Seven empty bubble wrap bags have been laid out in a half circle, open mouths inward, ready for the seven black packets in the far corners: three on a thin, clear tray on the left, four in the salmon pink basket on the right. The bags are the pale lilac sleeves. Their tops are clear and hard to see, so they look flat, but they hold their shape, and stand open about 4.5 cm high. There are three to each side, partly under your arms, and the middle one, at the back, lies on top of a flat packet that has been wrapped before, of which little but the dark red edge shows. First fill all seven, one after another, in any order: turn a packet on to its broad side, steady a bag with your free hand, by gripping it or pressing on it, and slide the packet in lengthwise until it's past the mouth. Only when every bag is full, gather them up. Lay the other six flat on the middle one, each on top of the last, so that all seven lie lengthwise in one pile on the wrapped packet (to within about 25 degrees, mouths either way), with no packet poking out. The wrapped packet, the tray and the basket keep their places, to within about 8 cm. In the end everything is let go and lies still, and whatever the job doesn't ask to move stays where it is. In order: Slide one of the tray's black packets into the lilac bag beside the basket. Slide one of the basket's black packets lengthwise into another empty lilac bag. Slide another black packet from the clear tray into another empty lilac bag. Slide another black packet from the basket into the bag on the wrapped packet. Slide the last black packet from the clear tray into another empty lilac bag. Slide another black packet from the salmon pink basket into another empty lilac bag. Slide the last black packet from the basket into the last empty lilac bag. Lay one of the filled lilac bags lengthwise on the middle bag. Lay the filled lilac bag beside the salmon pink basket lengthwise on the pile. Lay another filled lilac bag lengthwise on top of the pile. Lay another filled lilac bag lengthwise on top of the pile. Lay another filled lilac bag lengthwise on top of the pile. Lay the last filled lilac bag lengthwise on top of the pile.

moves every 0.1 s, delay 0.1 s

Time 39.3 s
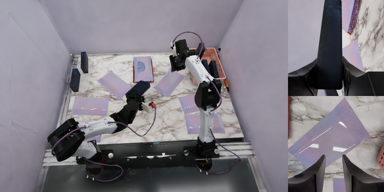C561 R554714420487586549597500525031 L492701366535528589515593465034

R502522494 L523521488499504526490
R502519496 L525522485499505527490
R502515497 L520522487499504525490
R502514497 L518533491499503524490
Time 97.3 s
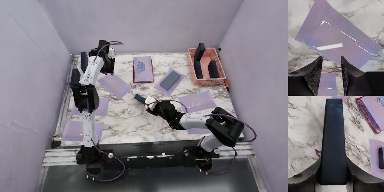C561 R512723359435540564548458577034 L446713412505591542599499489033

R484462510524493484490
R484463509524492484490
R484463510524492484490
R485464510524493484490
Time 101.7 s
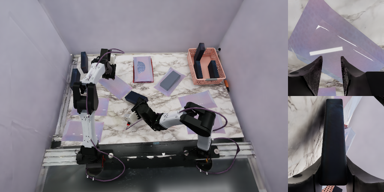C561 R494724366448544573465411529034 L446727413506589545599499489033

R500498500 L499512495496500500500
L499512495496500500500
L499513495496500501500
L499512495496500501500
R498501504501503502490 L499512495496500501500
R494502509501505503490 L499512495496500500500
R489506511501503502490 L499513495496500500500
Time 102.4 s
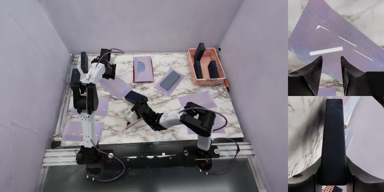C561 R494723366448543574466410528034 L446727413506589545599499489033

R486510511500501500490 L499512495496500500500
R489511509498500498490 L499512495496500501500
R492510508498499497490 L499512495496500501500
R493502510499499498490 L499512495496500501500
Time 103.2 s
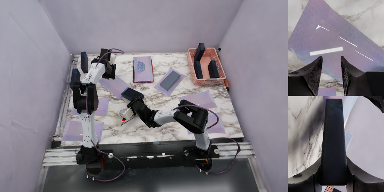C561 R488724372448541575468409527034 L446727413506589546599499489033

R496501506505500506490 L499512495496500501500
R496502505505500505490 L499512495496500501500
R496502505504500504490 L499512495496500501500
R496503505504500504490 L499511495496500500500
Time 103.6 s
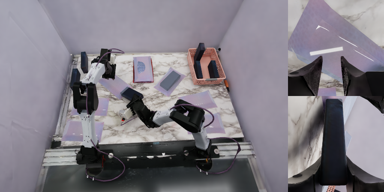C561 R487726373447537577471407525034 L446727413506589546599499489033

R496504505503500503490 L499512495496500500500
R497502504502500502490 L500511495496500500500
R499501503 L499511495496500500500
R500500503 L499511495496500501500
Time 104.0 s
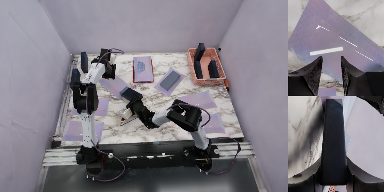C561 R485727374446534577473406522034 L446727413506589546599499489033

R500500503 L499511495496500501500
R500500503 L499511495496500501500
R500500503 L499511495496500500500
R500500502 L499511495496500500500
R500500502 L500512495496500500500
R500499502 L499511495496500500500
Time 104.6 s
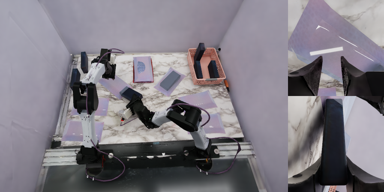C561 R485727374446533577474406522034 L446727413506589546599499489033

L499511495496500501500
L499511495496500501500
L499512495496500501500
L499512495496500500500
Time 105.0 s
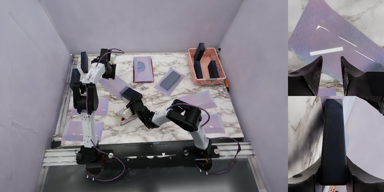C561 R486727374446533577474406522034 L446727413505589546599499489033

L500511495496500500500
R499499500500500500540 L500512494496500500500
R499499500500500500540 L499511495496500500500
R499499500500500500540 L499511495496500501500
R502505497499500499515 L499511495496500501500
R503509495498500498510 L499511495496500501500
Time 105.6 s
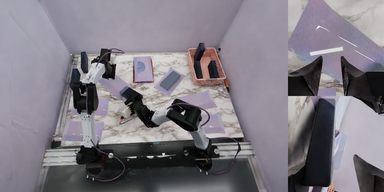C561 R485724376445530578476405520075 L446727413505589546599499489033

R503509495498500498506 L499511495496500500500
R503509495498500497500 L500511494496500500500
R503509496498500497500 L499511494496500500500
R503509495498500497500 L499511495496500500500
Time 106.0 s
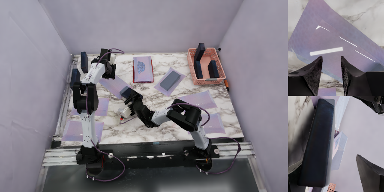C561 R485724376445530578476405520083 L446727413505589546599499489033

R504517496492499491500 L499512494496500500500
R504525496486498486500 L499511495496500501500
R503525498482498481500 L499511495496500501500
R498516500481498482500 L499511495496500501500
R498516501480499481500 L499511494496500500500
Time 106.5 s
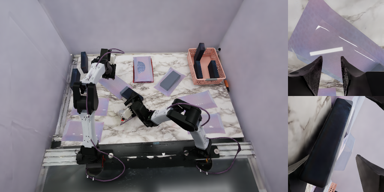C561 R485730375450543575465411528083 L446727413505589546599499489033

R502522499479499480500 L499511495496500500500
R502518500480500482500 L500511494496500500500
R500514502482500484500 L499511494496500500500
R504505495489500491500 L499512494496500501500
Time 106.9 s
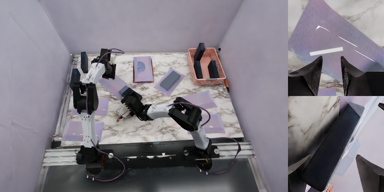C561 R483731377458560568452421539083 L446727413505589546599499489033

R509497487495500498500 L499511495496500501500
R518497481 L499511495496500501500
R522496478498501500500 L499511495496500500500
R521494480498501501500 L500511494496500500500
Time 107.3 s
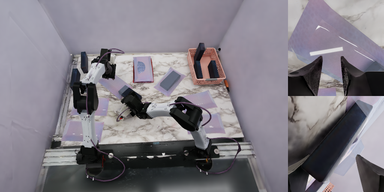C561 R486732375461564566448426542083 L446727413505589546599499489033

R518493481499501503500 L500511494496500500500
R520488479502501507500 L499511495496500500500
R522484477505501511500 L499511494496500500500
R520480480511500517485 L499511495496500501500
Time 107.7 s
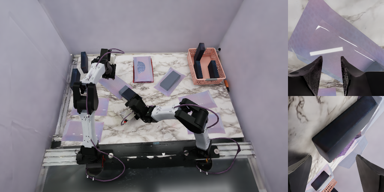C561 R493732370461564566448425542083 L446727413505589546599499489033

R515476485516500522485 L499512494496500501500
R513483489515500521473 L499511495496500501500
R510485492514500519484 L499512494496500500500
R509487492511500516489 L500511494496500500500
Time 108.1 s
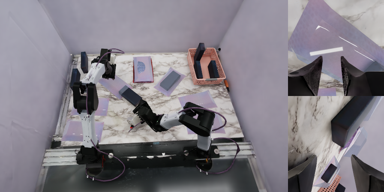C561 R501733363454553571457417535059 L446727413505589546599499489033

R505487494509500514500 L500511495496500500500
R496488501507500510500 L499511494496500500500
R490490506505500507500 L499511495496500500500
R488494508503500504500 L499511495496500501500
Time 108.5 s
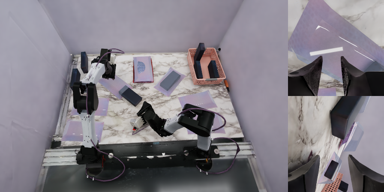C561 R504732361449543575466410529053 L446727413505589546599499489033

R489497507502500502500 L499511495496500501500
R487494508502500503500 L499511494496500501500
R486494508502499503500 L499511495496500500500
R486495509502499503500 L499511495496500500500
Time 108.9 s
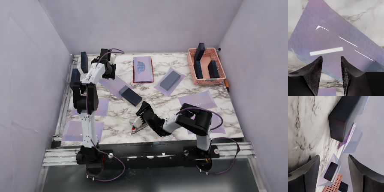C561 R502732362449542575467410528053 L446727413505589546599499489033

R486496510 L500512494496500500500
R488496509 L499511494496500500500
R490495508 L499511494496500500500
R492494507 L499511495496500501500
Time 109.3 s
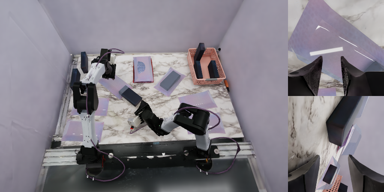C561 R500732363449541575467410527053 L446727413505589546599499489033

R493495506 L499511495496500501500
R493495506 L499511495496500501500
R494495506 L499511494496500500500
R494496505 L500512494496500500500
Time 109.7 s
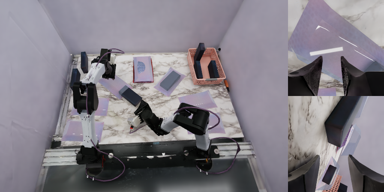C561 R499732364449541576468409527053 L446727413505589546599499489033

R496497502 L500511495496500500500
R497499500 L499511494496500500500
L499511495496500500500
L499511495496500501500
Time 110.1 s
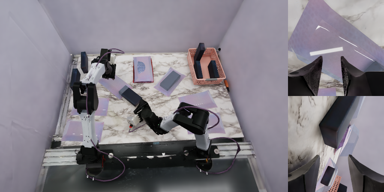C561 R498731365448539576469409526053 L446727413505589546599499489033

L499511495496500501500
L499511495496500501500
L499511494496500500500
R490499507500498501500 L500511495496500500500
R480498514501496502500 L500511494496500500500
R472498520502494504500 L499511494496500500500
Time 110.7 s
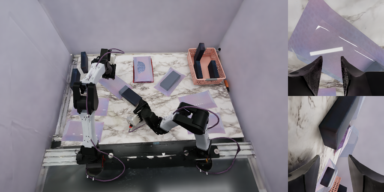C561 R497731366447539575469408526053 L446727413505589546599499489033

R472498522502493505500 L499511495496500500500
R474499521502493506500 L499511495496500501500
R473497521502492507500 L499512494496500501500
R471495521503492507500 L499511495496500501500
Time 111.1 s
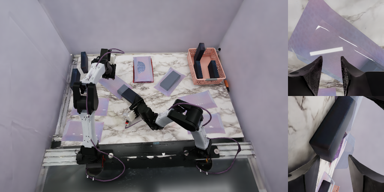C561 R489731373442535573472407523053 L446727413505589546599499489033

R470495521503492508500 L499511494496500500500
R470494521504491507500 L499511495496500500500
R470495521504491507500 L500511494496500500500
R471495521504491507500 L499511494496500500500
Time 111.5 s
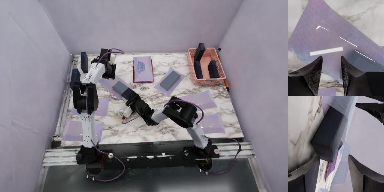C561 R481731380435530570477405519053 L446727413505589546599499489033

R471494521503491507500 L499511495496500500500
R473496520503492506500 L499511495496500501500
R476497518502493505500 L499511495496500501500
R481499514502494504500 L499511495496500501500
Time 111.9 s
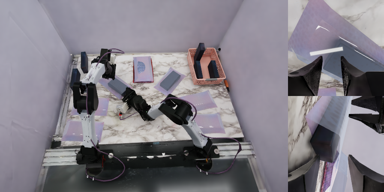C561 R473730387429523567482403515053 L446727413505589546599499489033

R485499510501496503500 L499511494496500500500
R488499508501497502500 L500511494496500500500
R490498507 L500511494496500500500
R491498507 L499511495496500500500
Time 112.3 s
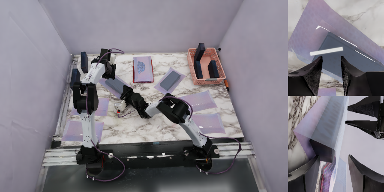C561 R468730391426520565485402513053 L446727413505589546599499489033

R493500507 L499511495496500500500
R493501507499500499500 L499512494496500501500
R494504507 L499511495496500501500
R496506504 L499511495496500501500
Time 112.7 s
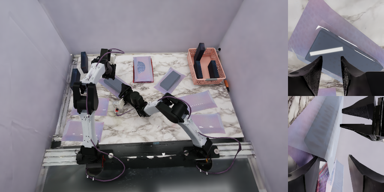C561 R465728393426517565487401511053 L446727413505589546599499489033

R499507502 L499511494496500500500
R500507501 L500512494496500500500
R500507501 L500512494496500500500
R500507501 L499511494496500500500
R500507501 L499512494496500500500
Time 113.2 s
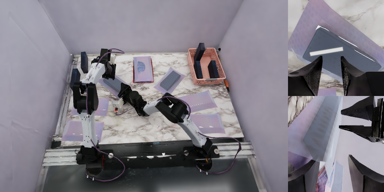C561 R464728394426517565487401511053 L446727413505589546599500489033

R500507501 L499512494496500500500
R501506501 L500512494496500500500
R501505500 L500512494496500500500
R501503500 L500512494496500500500
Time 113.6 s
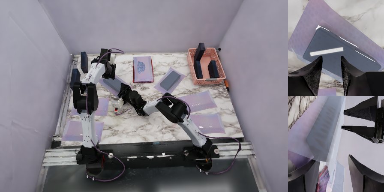C561 R464729394426519565485402512053 L446727413505589546599500489033

L500512494496500500500
R500498499 L500512494496500500500
R500498499 L500512494496500500500
R500498499 L500512494496500500500
R500498500 L500512494496500500500
R500498499 L500512494496500500500
R500498500 L499512494496500500500
R500498500 L500512494496500500500
L500512494496500500500
R500498500 L500512494496500500500
R500498500 L500512494496500500500
R500498500 L500512494496500500500
L500512494496500500500
L500512494496500500500
R500498500 L500512494496500500500
R512498490 L500511494496500500500
R523498480 L500512494496500500500
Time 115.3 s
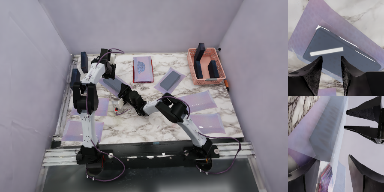C561 R465730394426520564484402513053 L446727413505589546599500489033

R534499471 L500512494496500500500
R528496475 L500512494496500500500
R526488475 L500512494496500500500
R525481475 L500512494496500500500
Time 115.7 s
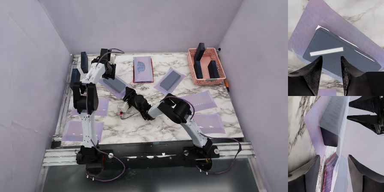C561 R473731388426520564485402513052 L446727413505589546599500489033

R530474470 L500512494496500500500
R521473478 L500512494496500500500
R520463485501504505500 L500512494496500500500
R522459490498508507500 L500512494496500500500
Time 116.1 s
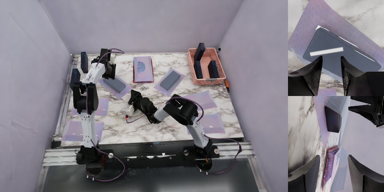C561 R482728381427523564483403515052 L446727413505589546599500489033

R526463489496509506500 L500512494496500500500
R532470492492514508500 L500512494496500500500
R537483494488518509500 L500512494496500500500
R545500495483521509500 L500511494496500500500
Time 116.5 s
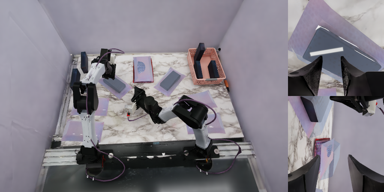C561 R489716380430517569492402516052 L446727413505589546599500489033

R549508495480523508500 L500512494496500500500
R550507496480523509500 L500512494496500500500
R551503496480524510500 L500512494496500500500
R553503497480525511500 L500511494496500500500
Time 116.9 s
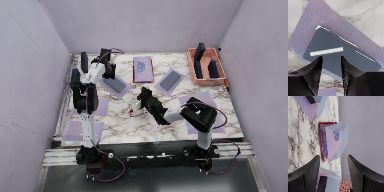C561 R500715378441522578506405531052 L446727413505589546599500489033

R556506498480526510500 L500512494496500500500
R557509498480526510500 L500512494496500500500
R557512496479526509500 L500511494496500500500
R557513494479525509500 L500512494496500500500
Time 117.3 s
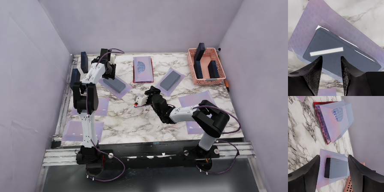C561 R513713379455528585525413542052 L446727413505589546599500489033

R557513493479525508500 L500512494496500500500
R556513491479525508496 L500512494496500500500
R557514491478525508500 L500512494496500500500
R556514490478525508494 L500512494496500500500
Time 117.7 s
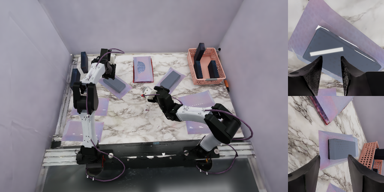C561 R527713380469538587545425548051 L446727413505589546599500489033

R554510491479525509500 L500512494496500500500
R551505491480524509500 L500512494496500500500
R548501492481524510500 L500512494496500500500
R542500491483521509495 L500496494496500500500
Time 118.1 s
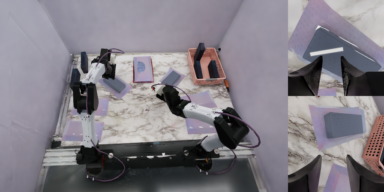C561 R542715379485552584562439548046 L446727413505589546599500489033

R536501490484518508495 L500482495497500500500
R531503489485515507500 L500467496
R523502489488511505500 L500464498499500500500
R523500490489511506500 L495451499506499499500
